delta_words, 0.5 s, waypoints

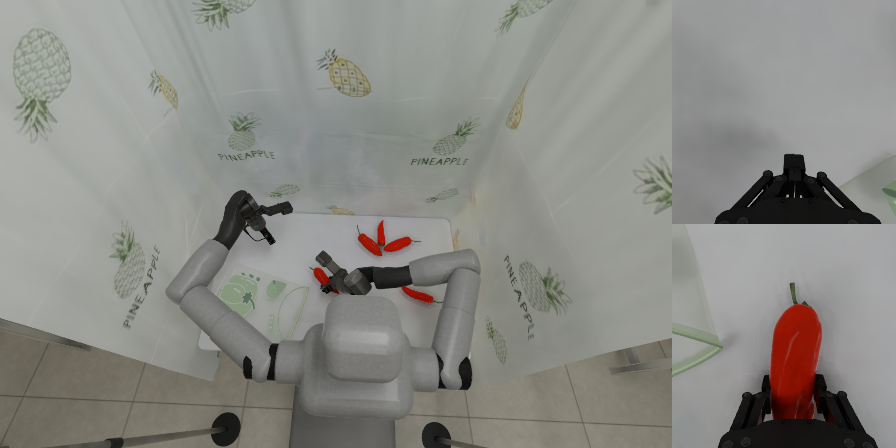R -26 1195 443, -40 85 34, 67 2 74, 37. L -245 1144 596, 19 98 1, 55 -10 -83, 0. Camera 1236, 1 86 51, 100 -1 0

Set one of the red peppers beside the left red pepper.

R right 27 up 1 away 68 tipaway 1 ccw 12 close 16 L right 0 tipaway 0
